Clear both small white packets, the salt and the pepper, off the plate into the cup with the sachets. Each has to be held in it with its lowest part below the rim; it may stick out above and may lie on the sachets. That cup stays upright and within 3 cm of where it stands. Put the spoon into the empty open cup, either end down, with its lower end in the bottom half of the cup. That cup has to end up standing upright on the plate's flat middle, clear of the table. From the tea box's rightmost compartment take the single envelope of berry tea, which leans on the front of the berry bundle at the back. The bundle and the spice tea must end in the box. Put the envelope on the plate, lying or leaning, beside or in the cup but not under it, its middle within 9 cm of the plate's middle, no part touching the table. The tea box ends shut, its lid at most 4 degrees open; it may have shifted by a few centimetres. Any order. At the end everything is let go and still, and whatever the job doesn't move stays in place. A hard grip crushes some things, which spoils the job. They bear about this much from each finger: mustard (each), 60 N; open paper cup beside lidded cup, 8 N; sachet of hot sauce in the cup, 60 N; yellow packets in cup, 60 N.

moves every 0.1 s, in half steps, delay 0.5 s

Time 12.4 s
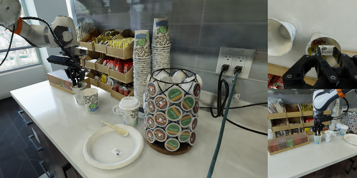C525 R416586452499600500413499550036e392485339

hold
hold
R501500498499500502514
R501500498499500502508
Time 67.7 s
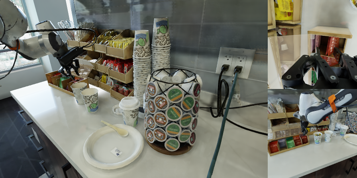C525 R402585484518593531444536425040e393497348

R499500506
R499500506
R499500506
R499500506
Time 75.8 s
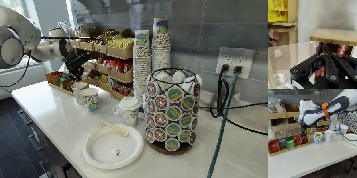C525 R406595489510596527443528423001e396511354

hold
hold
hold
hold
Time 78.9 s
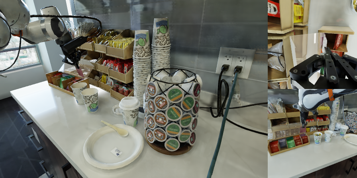C525 R408565486515595528440531426001e395497347

R525488395500526487499
R515486415501518489499
R514488412501520489499
R515490406502522488499
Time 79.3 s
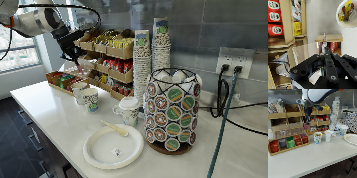C525 R413562475521595523431531435001e394486340

R521492398503526486499
R510494419504518489499
R511496417504520489499
R511500413502524488499
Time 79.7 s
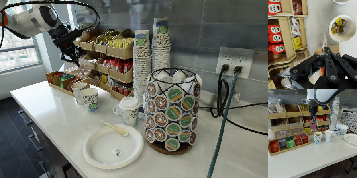C525 R419560463529594519425535444001e393478333

R516504408503526486499
R518506400501528485499
R519508394501530485499
R515508397501530485499
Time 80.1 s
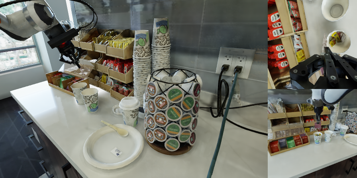C525 R424559452537592515420539454001e391472326

R515510397500530484499
R514514394500532484499
R512514402500530484499
R514514403501530485499
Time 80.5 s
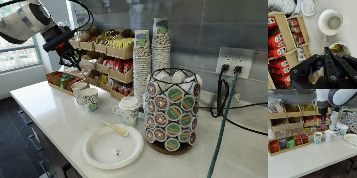C525 R429561441545589509417545468001e390468320

R515514401501530485499
R514512407501528485499
R515514406500530484499
R516514404500530484499
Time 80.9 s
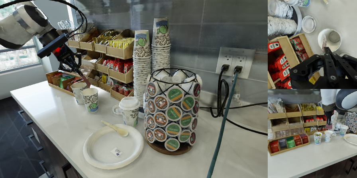C525 R434563427552585501416551483001e389466315

R513512409500528484499
R516514408500528484499
R517514407501530482499
R516512413501528485499
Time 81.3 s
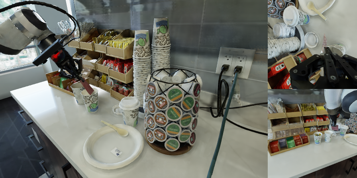C525 R439567415557582491418557498001e389464311

R517516414501528485499
R518520412500528484499
R519524415500526484499
R523538424500524484499
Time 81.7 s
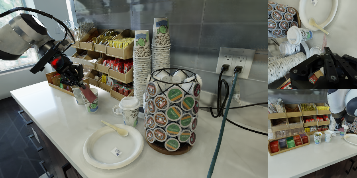C525 R443570402560577480423563512001e389463309

R526548432501522485499
R530560437500522487499
R521548457499514490499
R522558471499510493499
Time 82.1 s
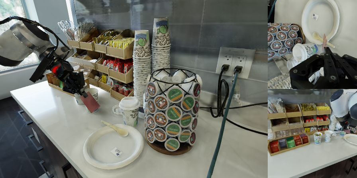C525 R448575388561573469432568526001e390463309

R520560484501508494499
R520564488501506494499
R519562490
R515554494502502496499
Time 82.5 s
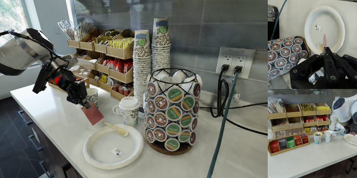C525 R453581379561569462439572534001e391464310

R507536499
R503530504
R500526509
R499526511
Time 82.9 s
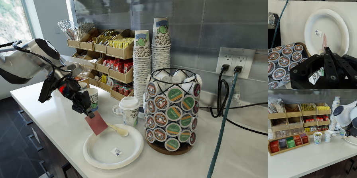C525 R456589375561567458444574537001e392466315

R500528509
R500528509
R500530509
R500528509500496500499
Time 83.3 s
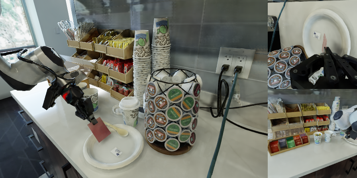C525 R458593374561567456446575538001e393468318

R498522508
R499516511
R498510512
R499506515
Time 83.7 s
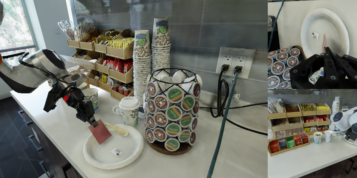C525 R458596374561567457446575539001e394469319

R499506515
R499506515
R498506512
R498506508
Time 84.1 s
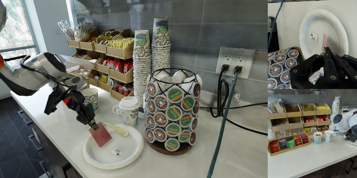C525 R458598373561566456446575538001e394469321

R497504505
R496502503
hold
hold
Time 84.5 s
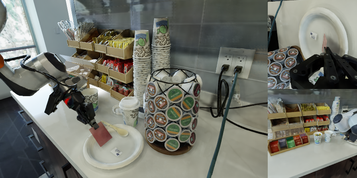C525 R458598374561566457446575538001e394470321

hold
hold
R501498498500500500540
R501498498500500500540
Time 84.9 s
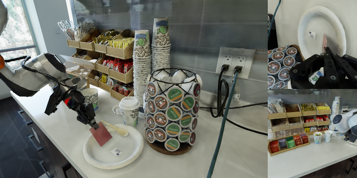C525 R458599375561567458445575538001e394470321

R500498500500500500540
R498498499500500500540
R498498499500500500532
R498498499500500500523
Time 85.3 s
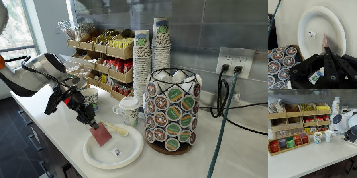C525 R458599375561567458445575538003e394470321

R498498499500500500514
R498498499500500500505
hold
hold
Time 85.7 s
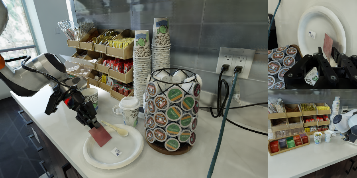C525 R458599375561567458445575538039e394470321

hold
hold
hold
hold
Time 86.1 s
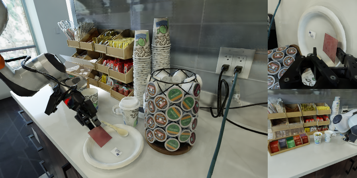C525 R458599375561567458445575538053e394470321

hold
R494488503
R487480507
R476458514
R466438520
R484450500507504513500
R503472479515508526500
R526492457521508537500
R540506444527508542500
R540510440528508545500
R534510441530506546500
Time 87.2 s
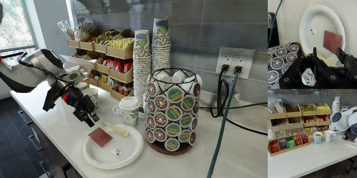C525 R456593378563567460446574539053e394468318

R530510446531506544500
R528510449531506544500
R529512450532506542500
R533514452532504542500
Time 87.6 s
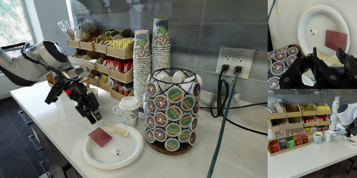C525 R462592374549580466437560550053e395464310

R538524450533504541500
R539530453532504538500
R531526464524504527500
R526530473519502519500
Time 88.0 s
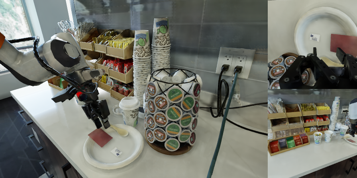C525 R468593366530592476429538560053e398461301

R520534484515500515500
R518540487511500513500
R521538486509500509500
R521534486508500507500
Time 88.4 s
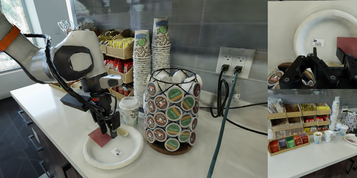C525 R475596359511599490427515566053e401461298

R521530491506500506500
R520526493506500506500
R520524493506502506500
R522522494506502506500
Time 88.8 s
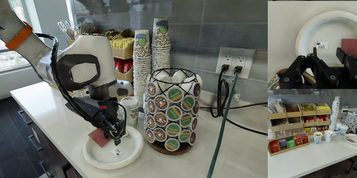C525 R476600356505600495426507567053e403462298

R522520494506500506500
R520516497
R517512502
R515510506
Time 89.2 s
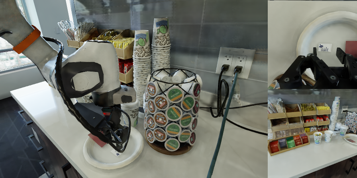C525 R478603354502600497426503568053e405463300

R515508506
R513508505
R511506501
R507504499
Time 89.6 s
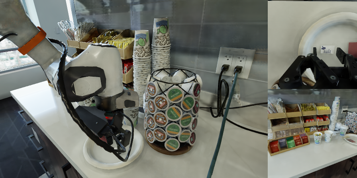C525 R479604353500600498426501568053e406463301

hold
hold
hold
R498496499
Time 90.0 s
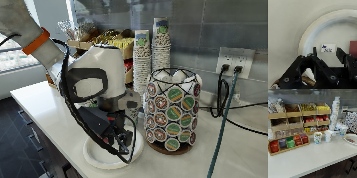C525 R480605354500600500426500568053e407464302

R498496499
R496496498
R496498498
R496498500
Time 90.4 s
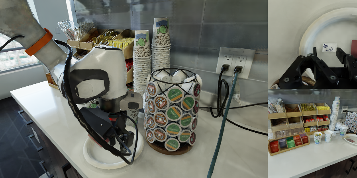C525 R481605354500600500426500568053e407464302

R496498500
R496498500
R496498500
R496498500
R496498500
R496498500
R496498498
R496498498
R497498496
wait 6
R493512508500504500500
R488520514500506500500
R485526519500508500500
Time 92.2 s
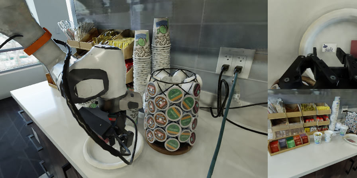C525 R480605353499600500426500568053e407464302

R489526519501508498500
R496530516499508497500
R500532512499508497500
R504534509500506500500
R504530509
R506530510
R506530510
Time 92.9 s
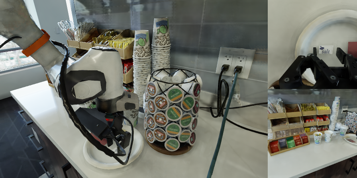C525 R478607355500600500427500568053e407464303

R505530512
R507526513
R508522511
R508518511
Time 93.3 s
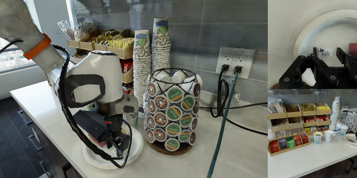C525 R477610355499600500428500569053e408465305

R508514511
R508514511
R508514511
R509512509
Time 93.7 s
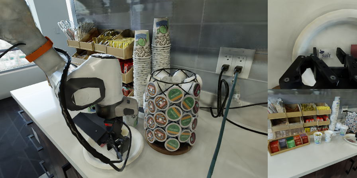C525 R477612355499600499429500570053e408466306

R508510507
R507506504
R504508500
R503506499
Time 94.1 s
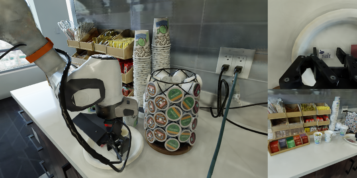C525 R477612355500600500429500570053e409466306

R499506497
R499506497
R497506496
R497502496498500499460
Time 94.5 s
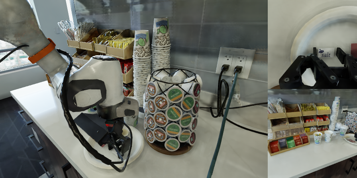C525 R478613356500600500429500570053e409467307

R497500496498500499460
R496500495498500499460
R491502495497500501460
R489502494497500501464
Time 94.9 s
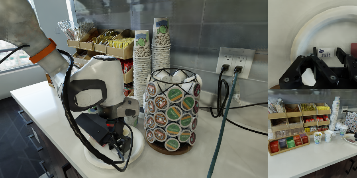C525 R478613356500600501429500570053e410467307

R489500494497500501464
R489490494497500501464
R489480494
R485436503497496501490
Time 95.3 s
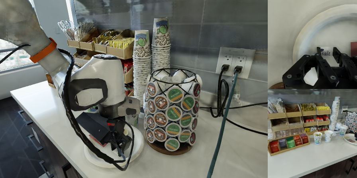C525 R479612357500600501429500570036e410467307

R478390511497492501490
R460360540497480501490
R442346560498472499490
R428352574498466499490
R422366581496460498490
R428394574495462497490
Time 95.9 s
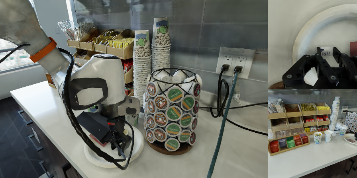C525 R479609358500600501427499569036e408465305

R438418564495464497490
R449436556494464499490
R467452532492474498490
R467462535493472496490
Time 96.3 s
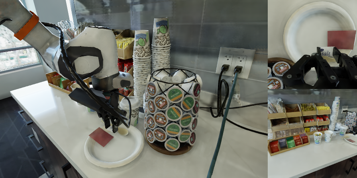C525 R471590371499600502417498556036e401462299

R465468543493470496490
R459472555493466496490
R468476542493474496490
R468482546493474496490
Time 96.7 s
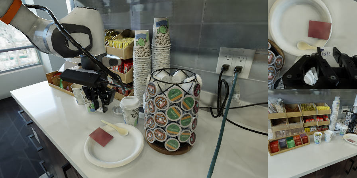C525 R462581384499600503409498540036e398460298

R468486551493470496490
R462488561493466496490
R472488546493474496490
R471488550493474496490
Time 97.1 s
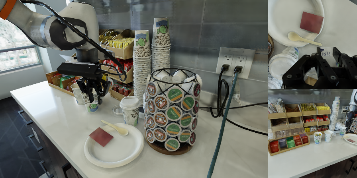C525 R455578393498600503404498527036e397461300

R469488554495472497490
R463486564496468495490
R471486548496474495490
R470486552493474496490
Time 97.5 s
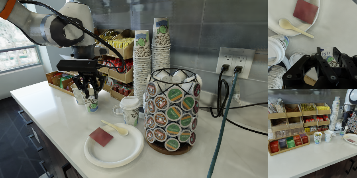C525 R449578402498600502401498512036e397462305

R469486554493472496490
R465486565494468494490
R473486549496474495490
R473486554494474494490
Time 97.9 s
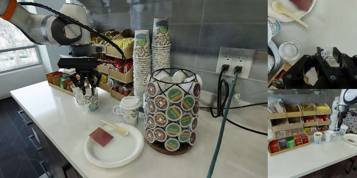C525 R443578412498600503400498498036e397465310

R472486555494472494490
R466484566494468494490
R477486551495474493490
R475486555495474493490
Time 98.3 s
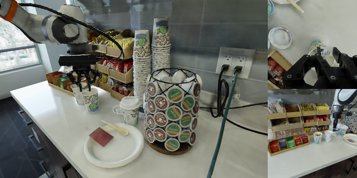C525 R436578421498600502401498483036e397467316

R475486559495470493490
R470484568495466493490
R481484551494474490490
R482492554494476490490
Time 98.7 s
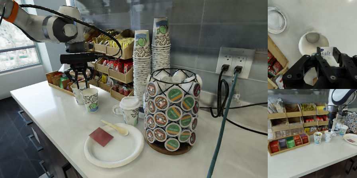C525 R430578431497600502405498469036e397471322

R483498552494476490490
R483500552494476490490
R486498547494478490490
R495506534495486488490
